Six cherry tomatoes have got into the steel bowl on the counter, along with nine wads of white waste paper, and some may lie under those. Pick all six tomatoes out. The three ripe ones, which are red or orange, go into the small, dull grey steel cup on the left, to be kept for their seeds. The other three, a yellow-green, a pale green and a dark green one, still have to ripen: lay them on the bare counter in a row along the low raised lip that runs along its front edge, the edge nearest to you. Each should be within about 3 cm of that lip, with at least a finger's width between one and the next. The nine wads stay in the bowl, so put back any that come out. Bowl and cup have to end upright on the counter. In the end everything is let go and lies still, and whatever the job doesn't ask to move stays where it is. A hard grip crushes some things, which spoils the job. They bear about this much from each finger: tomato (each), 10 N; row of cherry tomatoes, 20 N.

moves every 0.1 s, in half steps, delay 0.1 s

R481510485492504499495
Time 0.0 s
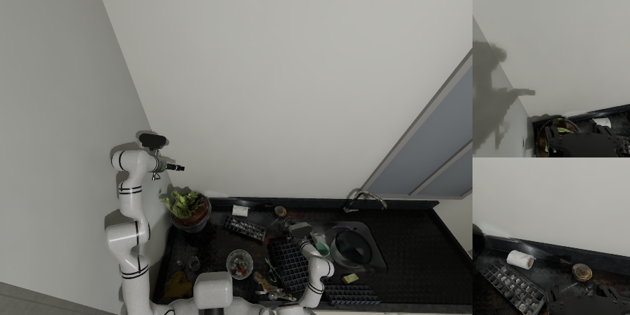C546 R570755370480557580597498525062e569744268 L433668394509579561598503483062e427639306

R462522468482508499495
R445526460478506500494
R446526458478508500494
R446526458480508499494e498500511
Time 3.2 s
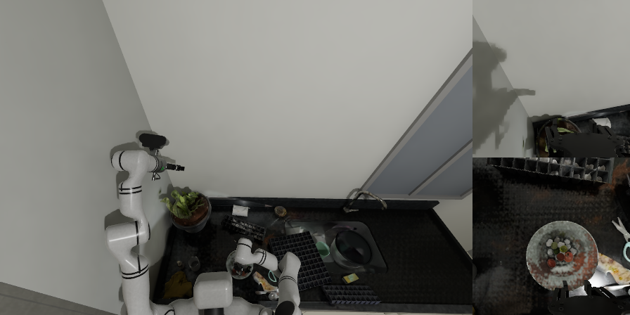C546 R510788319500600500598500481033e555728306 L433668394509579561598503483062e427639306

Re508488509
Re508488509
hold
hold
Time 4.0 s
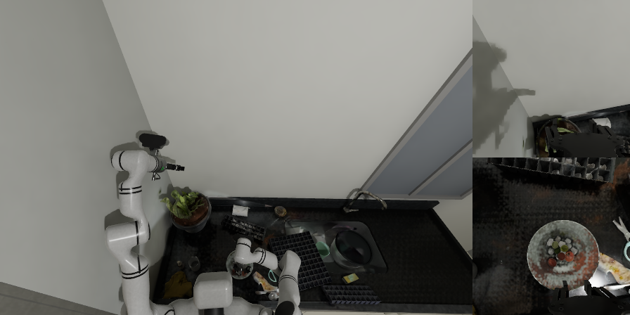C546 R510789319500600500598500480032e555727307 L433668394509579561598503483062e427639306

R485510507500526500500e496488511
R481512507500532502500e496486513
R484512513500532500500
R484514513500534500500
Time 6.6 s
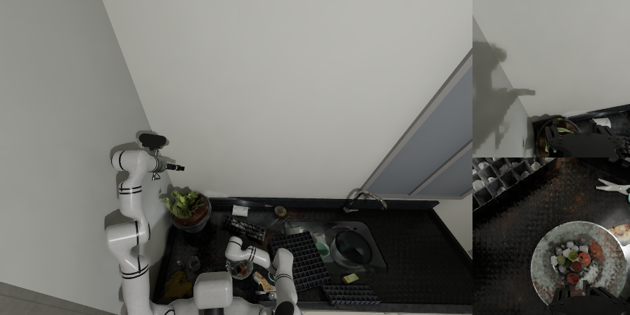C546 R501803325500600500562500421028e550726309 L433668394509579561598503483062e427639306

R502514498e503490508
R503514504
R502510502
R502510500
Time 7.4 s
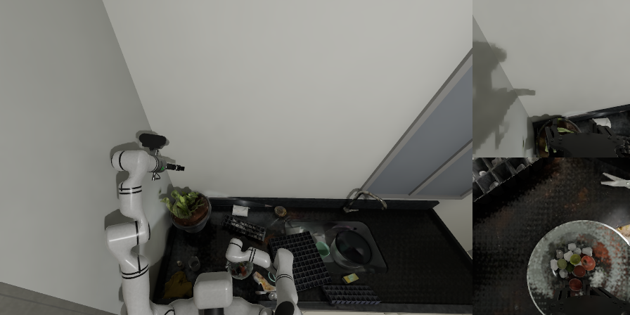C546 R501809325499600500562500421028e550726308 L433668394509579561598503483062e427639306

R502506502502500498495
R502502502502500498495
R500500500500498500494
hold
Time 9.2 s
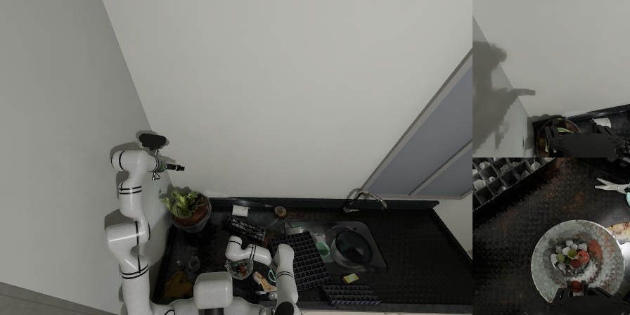C546 R500799325499600500562501421022e550721312 L433668394509579561598503483062e427639306

R451430508505490503500
R437462510505488505500
R434478505503490504500
R430488504503490504500
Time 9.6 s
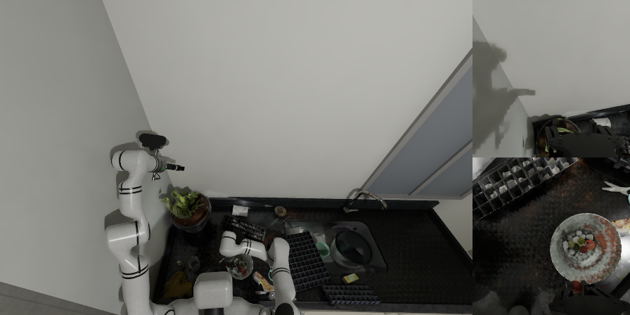C546 R491787327496600503566504425021e543715316 L433668394509579561598503483062e427639306

R424496505503490506500
R426500506503490506500
R426500506503490506500
R426500504503492506500
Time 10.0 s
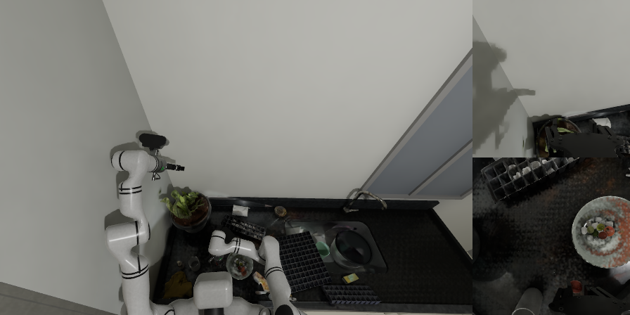C546 R477786328493600504570508429021e533712317 L433668394509579561598503483062e427639306

R430500504503492504500e449470498
R456500501502494502500e466470504
R464498502502494502500
R466498506
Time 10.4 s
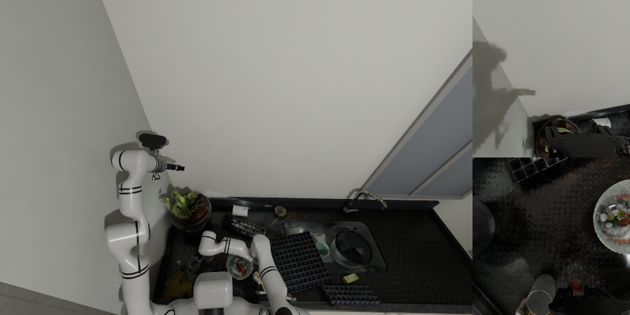C546 R465786329490599505573510433021e524708316 L433668394509579561598503483062e427639306

R464498500500496502500
R469500497500494502500
R475500498
R479500497e488478502
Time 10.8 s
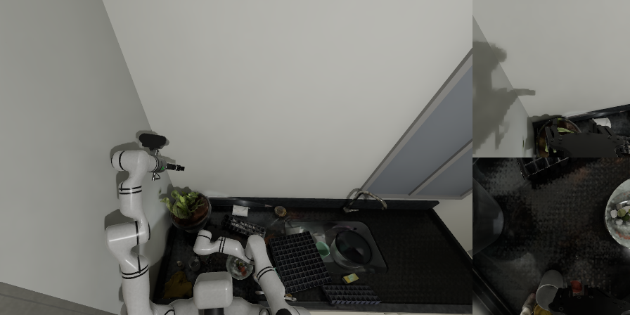C546 R460786330489599505575511435021e520706315 L433668394509579561598503483062e427639306

R481500497500498502500e492476503
R485496505
R487498506502498502500
R484498503
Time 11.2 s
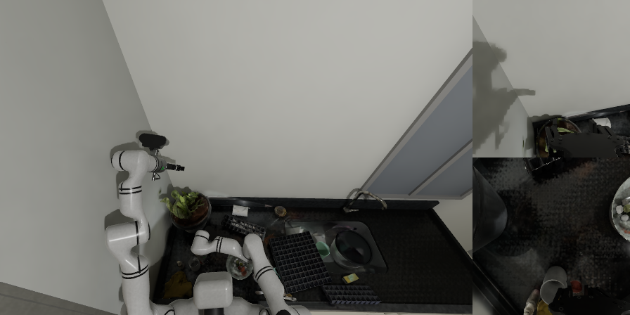C546 R457786330488599505575512435021e517703315 L433668394509579561598503483062e427639306

R488500498
R493500495
R497500494e500492502
R497500496e500492502
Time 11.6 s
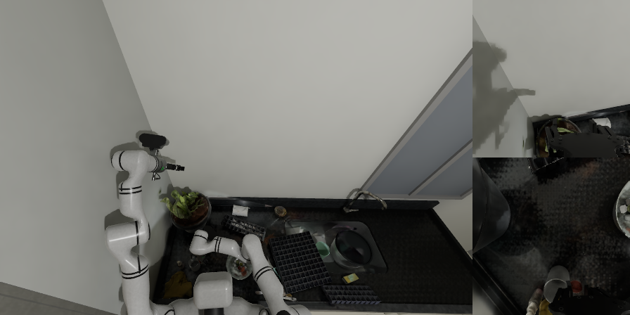C546 R455787330488599506576513436021e516702315 L433668394509579561598503483062e427639306

R498496500
hold
hold
hold
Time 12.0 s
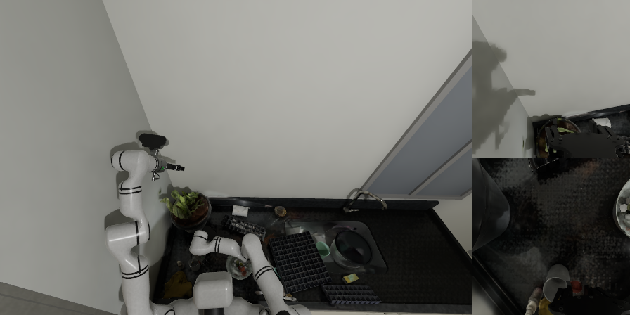C546 R455786330488599506576513436021e516702315 L433668394509579561598503483062e427639306

hold
R480500501500498502500
R458502505503498504500
R447510501
R453518498501500504500
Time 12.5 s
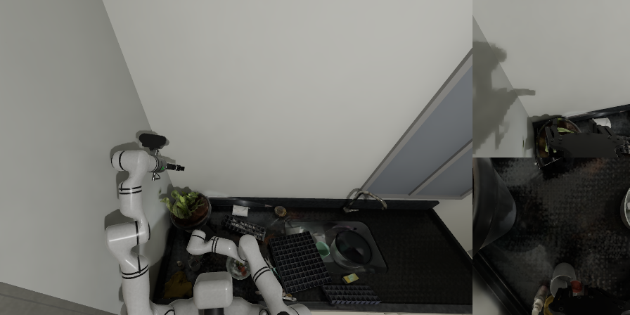C546 R450787332487599507576515437021e512701313 L433668394509579561598503483062e427639306

R463518498
R481522497
R491524495e491498493
R497524494e495498497
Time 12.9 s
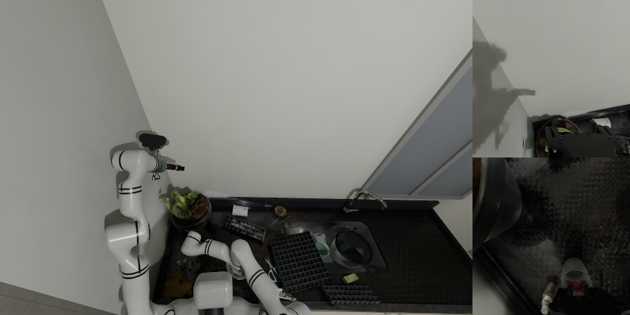C546 R444790332485599507576516436021e506701309 L433668394509579561598503483062e427639306

R496516499
R500512500
R500514498
R500516498
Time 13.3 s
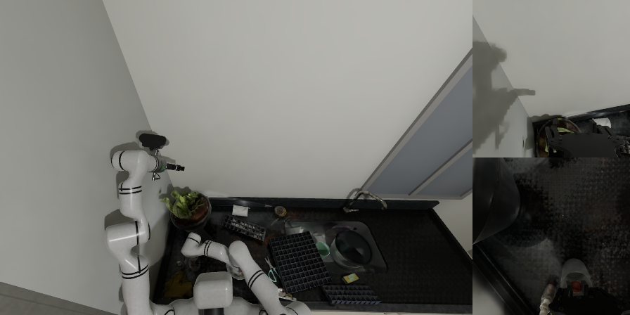C546 R444793332485599507576516437021e505701308 L433668394509579561598503483062e427639306

R499518496
R500516498
R500510498500500500506e498496500
R500506498500500500506e500494502
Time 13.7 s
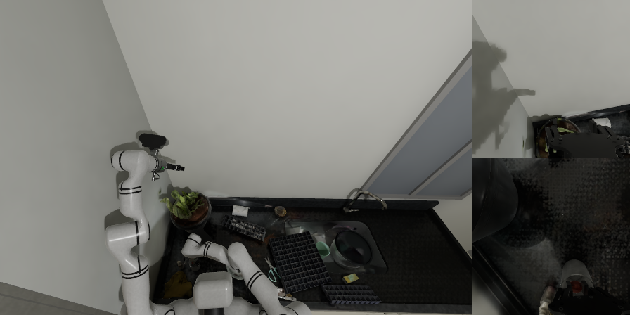C546 R444796332485599507576516436022e504702307 L433668394509579561598503483062e427639306

hold
hold
hold
hold
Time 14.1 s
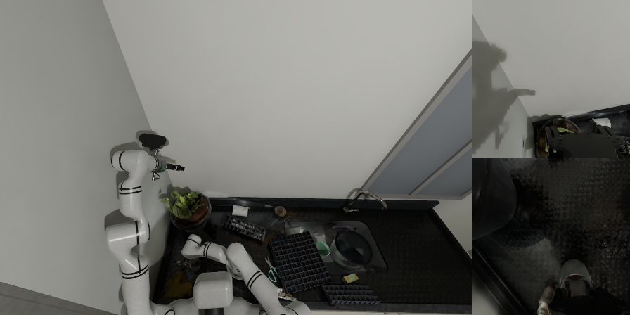C546 R444796331485599507576516437027e504701307 L433668394509579561598503483062e427639306

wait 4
R502482500
R502464500
R510448500500492500500
R518440499500486498500
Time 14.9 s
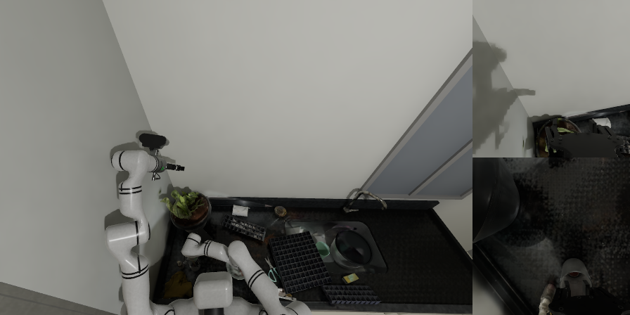C546 R444792331485599507576516438027e506699309 L433668394509579561598503483062e427639306

R545462503499478496500
R566488505501474494500
R560502506499482496500
R556506505499482496500
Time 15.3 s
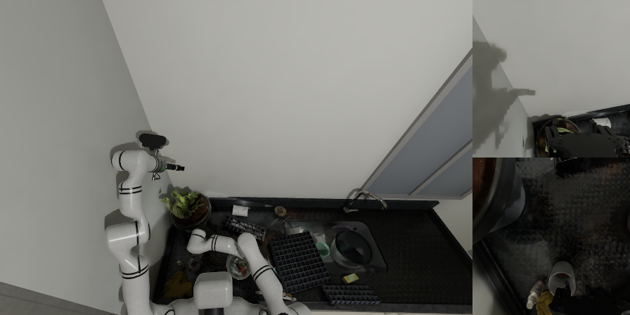C546 R453786331487599505586514451027e514696316 L433668394509579561598503483062e427639306

R568510505499478496500e557496525
R566510505499480496500e554494521
R564508508499480496500
R567510503499476496500
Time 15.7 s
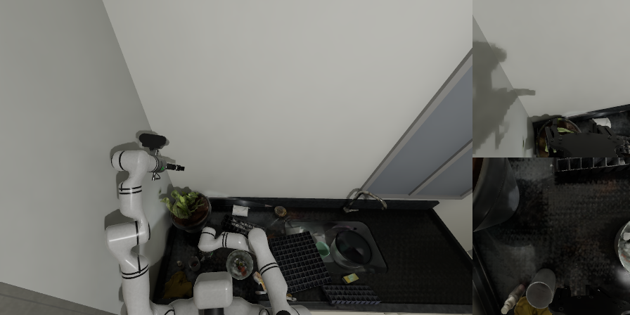C546 R465787332489599503593511465027e525695320 L433668394509579561598503483062e427639306

R565510503499482496500
R566508505499482496500
R572510504501476494500
R568510505501480494500
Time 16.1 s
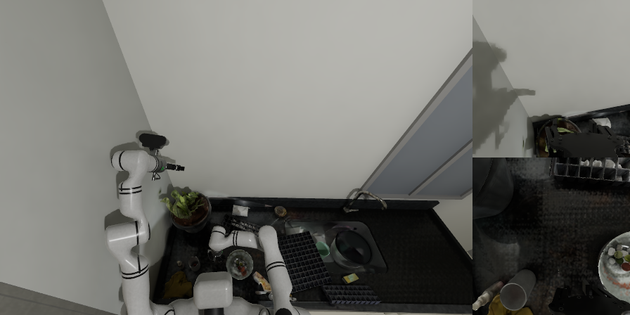C546 R478789333492600502598509481027e535696322 L433668394509579561598503483062e427639306

R566510505499480496500e555512501
R572510504499478496500e559514498
R567510503499482496500
R555512503499482496500
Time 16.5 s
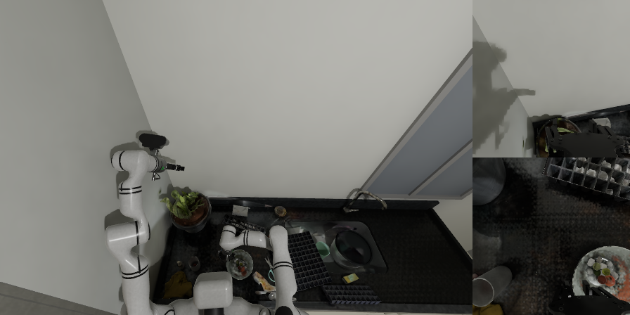C546 R491791334495600501600505498027e545697322 L433668394509579561598503483062e427639306

R547514502499482496500
R539514502499486496500
R531510501500488498500
R518506501500492500500
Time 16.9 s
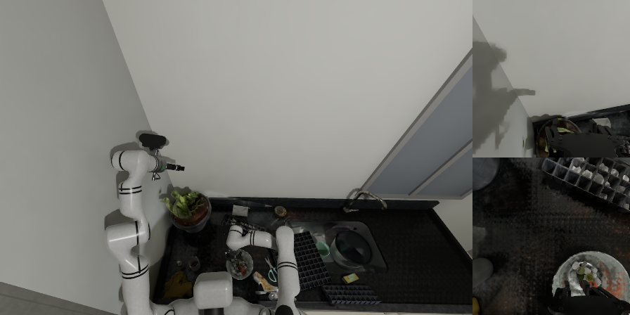C546 R500793334497600500599503510027e551697322 L433668394509579561598503483062e427639306

R514508500502492498500
R514510500502490498500
R514510498500490498500
R514510500500492498500
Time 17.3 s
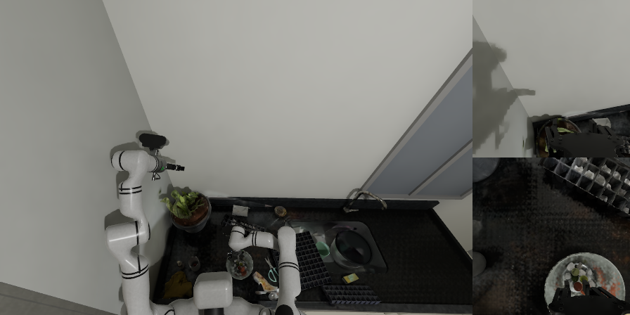C546 R503794334499600500598501517027e553698321 L433668394509579561598503483062e427639306

R512510500500492498500
R512510502500490498500
R510508500500492498500
R506504501
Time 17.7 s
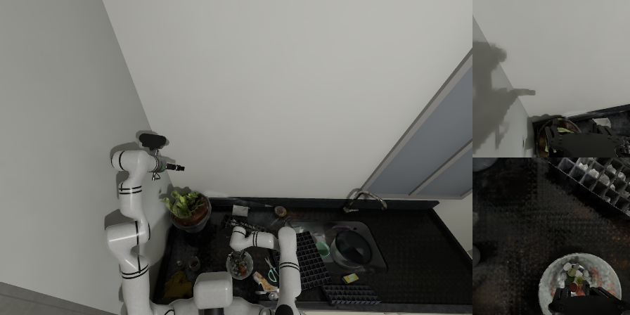C546 R505796334500600500597500524027e554698321 L433668394509579561598503483062e427639306

R504502499
hold
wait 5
R500512502500492500500
R499524504500482500500
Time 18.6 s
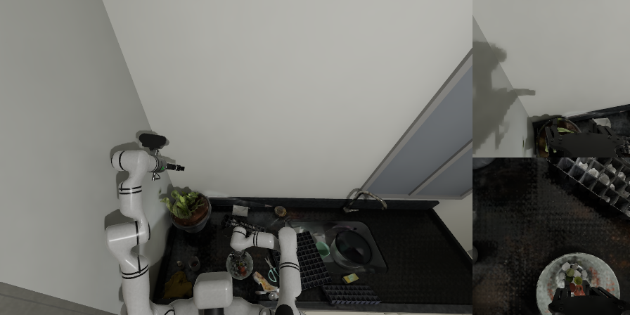C546 R506797335500600500596500526027e554699321 L433668394509579561598503483062e427639306

R497534505500476500500
R494534503498476500500
R496530503498480500500
R496522499500490502500
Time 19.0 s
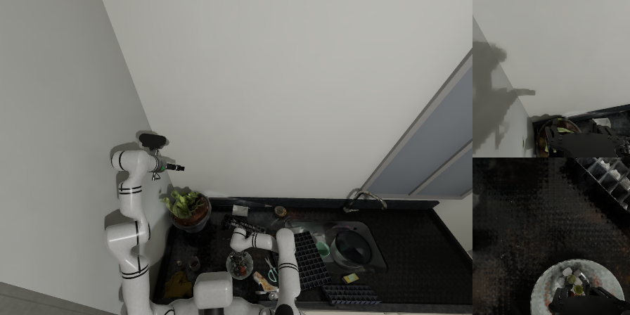C546 R506803336500600500591500542027e553701321 L433668394509579561598503483062e427639306

R497520496
R497512496
R498510498
R498512500
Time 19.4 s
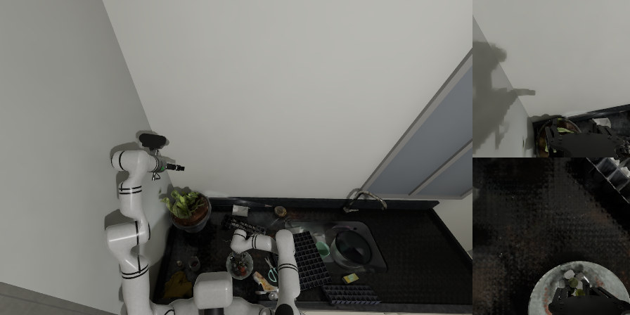C546 R505806336500600501590500544027e553703320 L433668394509579561598503483062e427639306

R500514498
R497514496
R498514498
R498510498498500500495
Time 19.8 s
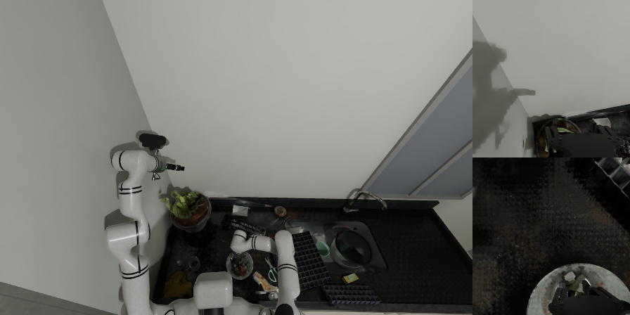C546 R505808336500600501590500544027e552705320 L433668394509579561598503483062e427639306

R500504498498500500495
R497502496500500500494
R497500496500500500494
R497500496500500500494
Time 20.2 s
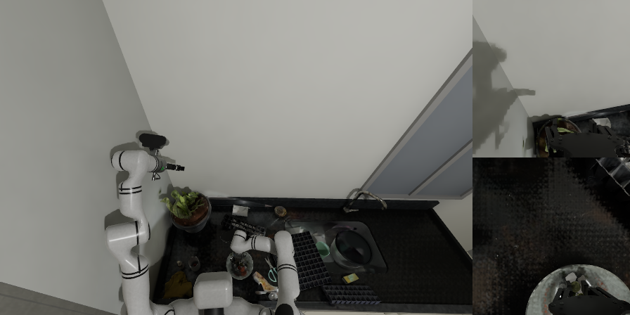C546 R506809336500600501590500544021e552705320 L433668394509579561598503483062e427639306

hold
hold
hold
hold
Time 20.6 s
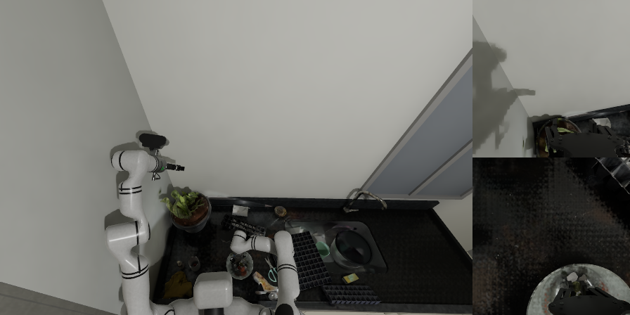C546 R505809336500600500590500544016e552705320 L433668394509579561598503483062e427639306

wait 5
R500488502
R500474502
R497444496498502500500
R496420487496506501500
R491432469496510499500
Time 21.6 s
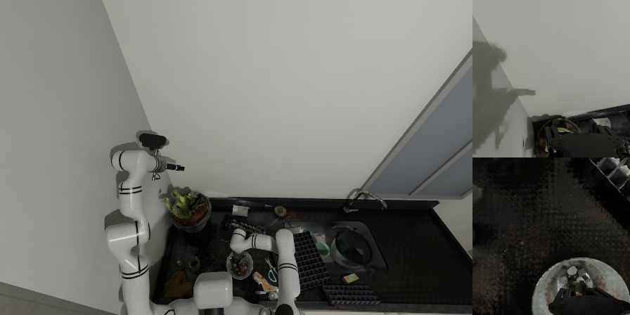C546 R505801334500600499590501543016e553702321 L433668394509579561598503483062e427639306

R488452453493512497500
R485464444492510499500
R482478440494512501500e496508499
R483492434492512499500e491520497
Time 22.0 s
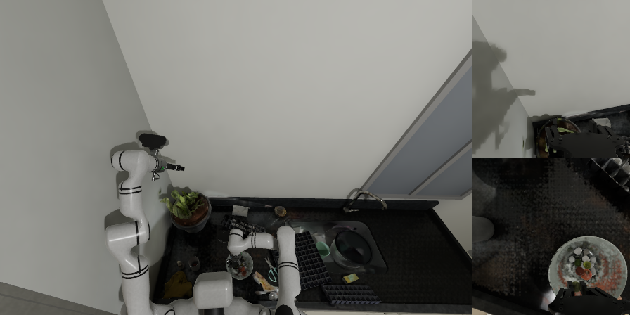C546 R502792324500600494594502534016e552697322 L433668394509579561598503483062e427639306

R483502432490510500500
R486502454494508499500
R488500462494506499500
R488500463494506501500
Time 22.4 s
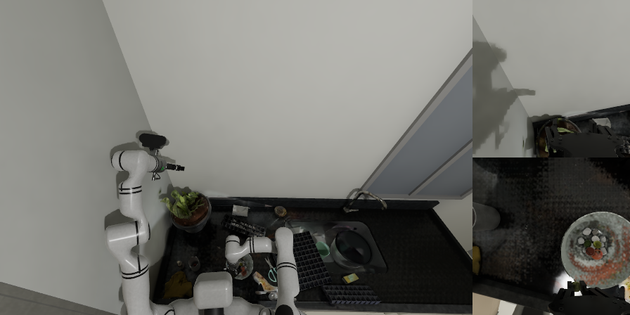C546 R499792313501599489596502527016e550700321 L433668394509579561598503483062e427639306

R488500463496506501500
R491500471496506501500
R494500479
R495500483498502498500
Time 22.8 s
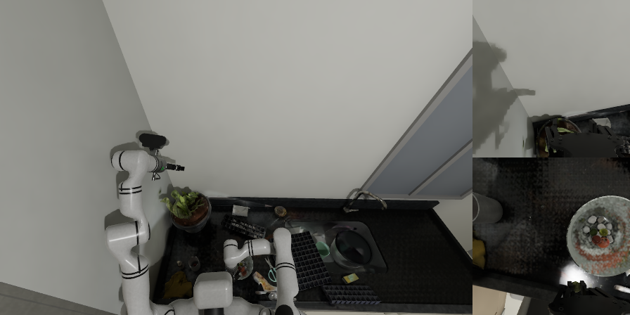C546 R497792307500599487597503523016e549701321 L433668394509579561598503483062e427639306

R495500483498502498500
R495500485498502500500
R498500486498502500500
R498500486498504500500
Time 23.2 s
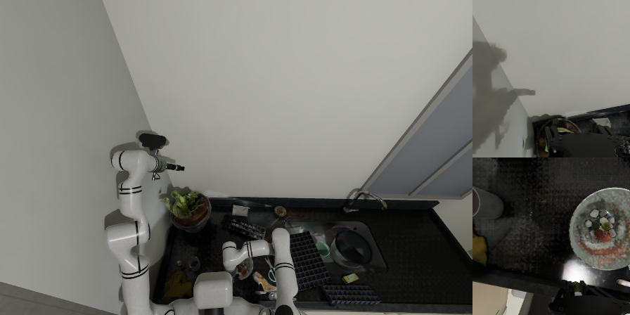C546 R496791304500599486598503521016e548701321 L433668394509579561598503483062e427639306

R498500488
R499502494
hold
hold
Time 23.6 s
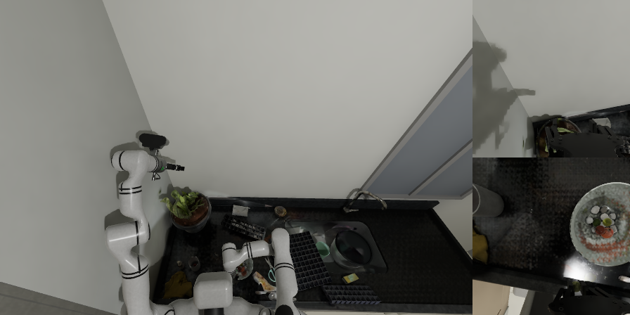C546 R496791303500599485598503520016e547702321 L433668394509579561598503483062e427639306

hold
R494522487
R488542476
R485550470
R486546474
R488540478
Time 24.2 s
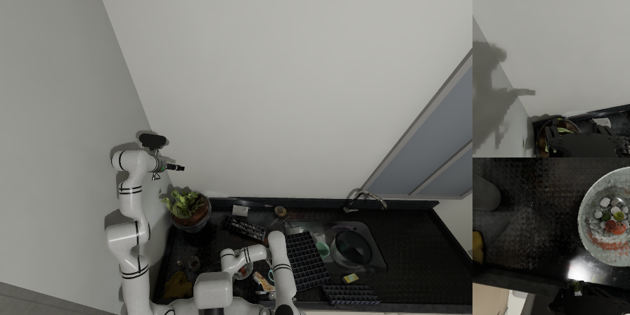C546 R494799299500599485598503520016e545707320 L433668394509579561598503483062e427639306

R489532482
R494526491
R497522496
R500520498
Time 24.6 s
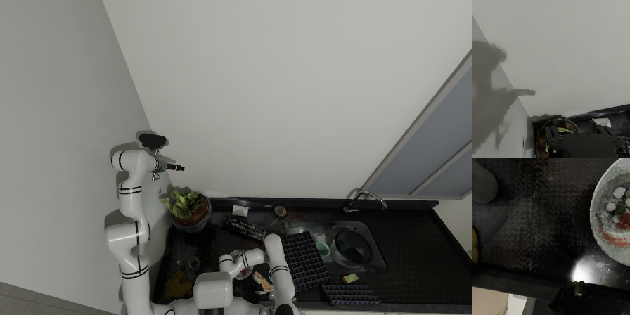C546 R492806296500599485598503520016e543711318 L433668394509579561598503483062e427639306

R498516498
R498514498
R498512500
R500512498
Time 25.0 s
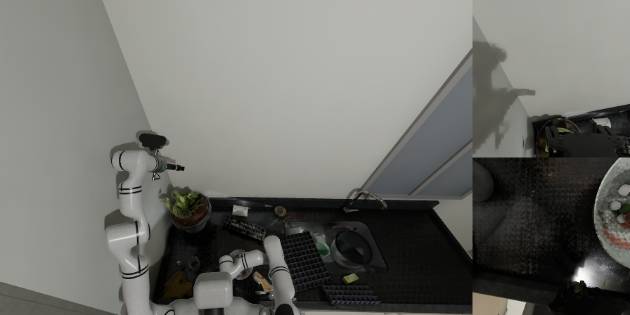C546 R492809296500599485598503520016e542713317 L433668394509579561598503483062e427639306

R500514500
R500510500
R498504500498500500510
R498500500498500500510
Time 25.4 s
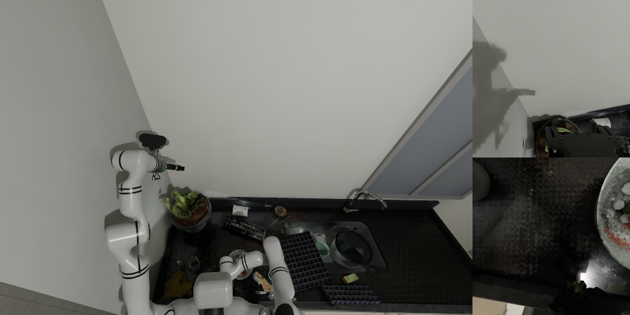C546 R492811296500599485598503520018e542714317 L433668394509579561598503483062e427639306

R498500498498502500506
R500498498
R500498498
R498500500
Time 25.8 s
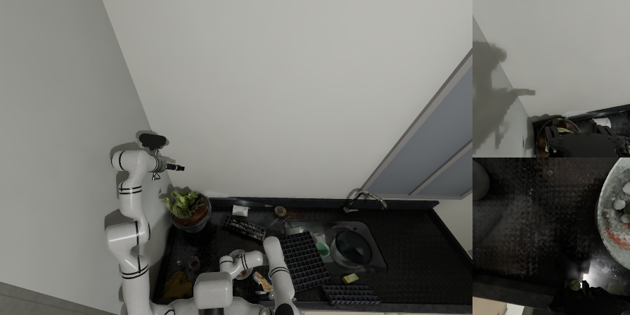C546 R492811296500599484598503520025e542714317 L433668394509579561598503483062e427639306

R500500502
hold
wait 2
R500484500
R500466500
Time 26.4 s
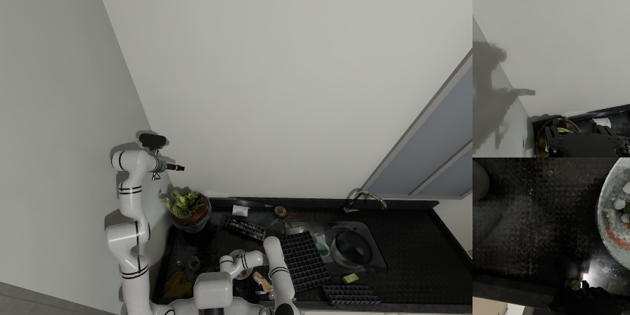C546 R492810295499599484598504519025e543713317 L433668394509579561598503483062e427639306

R507448515504510497500
R512438526508520497500
R519438539510526496500
R521442543508530497500
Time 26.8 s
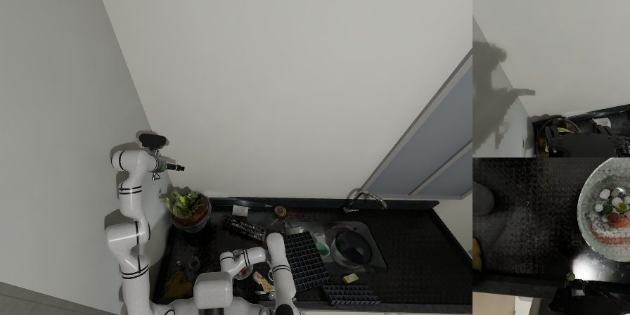C546 R493800298499599486600503508025e545708319 L433668394509579561598503483062e427639306

R530458556508530497500
R533472563510530496500
R525488542506520497500e524498498
R525496542504518497500e523506494
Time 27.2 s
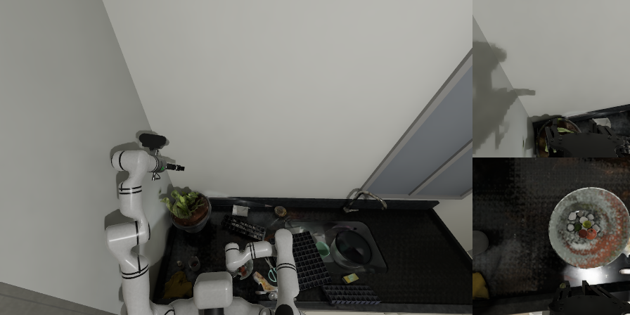C546 R498792308498600491599501487025e551703321 L433668394509579561598503483062e427639306

R530502556506524497500
R530502556506522497500
R529504552506520497500
R527506550506520497500
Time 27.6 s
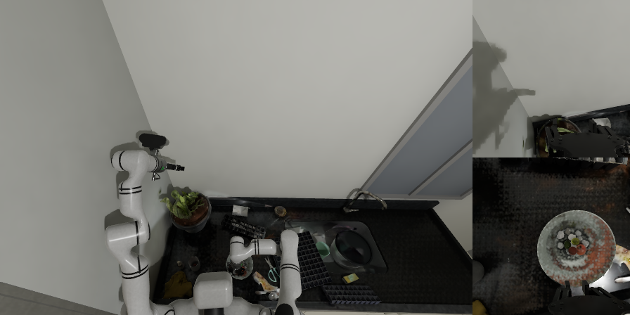C546 R503792318499600495596500474025e556703320 L433668394509579561598503483062e427639306

R524504547504520497500
R516502534502514500500
R512508524504512499500
R511512520504510499500
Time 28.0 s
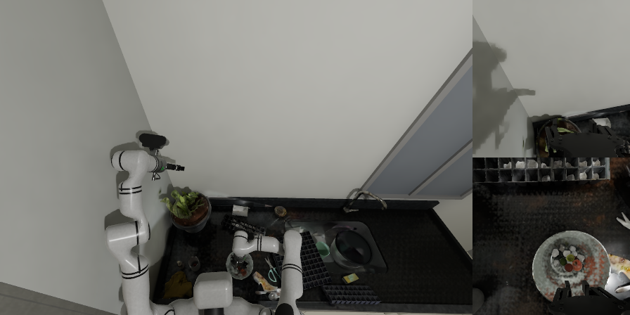C546 R507793326499600497593500463025e558702319 L433668394509579561598503483062e427639306

R511514518502508498500
R509512517502508498500
R506510511502506500500
R506510509500504500500
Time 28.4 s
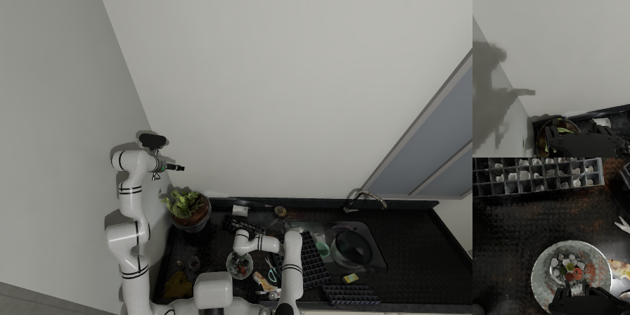C546 R508795329500600499590500457025e559703319 L433668394509579561598503483062e427639306

R508510511500506500500
R508508511502506498500
R505506507
R503504504e499512496
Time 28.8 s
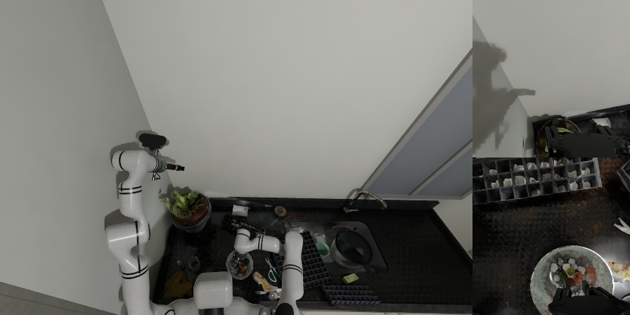C546 R510796331500600499589500454025e560704318 L433668394509579561598503483062e427639306

Re499510496
hold
hold
hold
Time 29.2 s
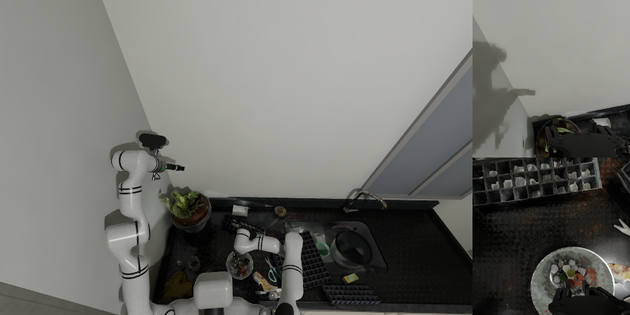C546 R510797331500600500589500454025e559705318 L433668394509579561598503483062e427639306

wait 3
R503512504
R503522506
R503532508
R503532508
R503528506
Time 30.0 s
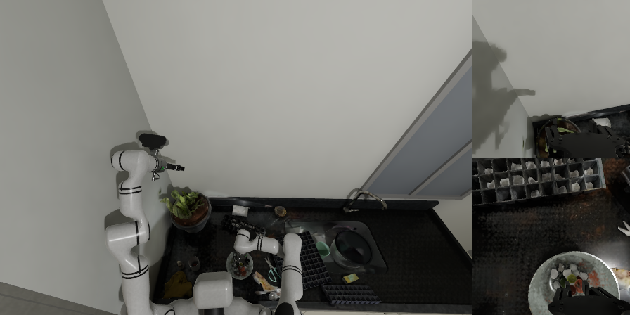C546 R511801333501600500589499454025e559707317 L433668394509579561598503483062e427639306

R500516502
R500512500
R498514500
R498512500
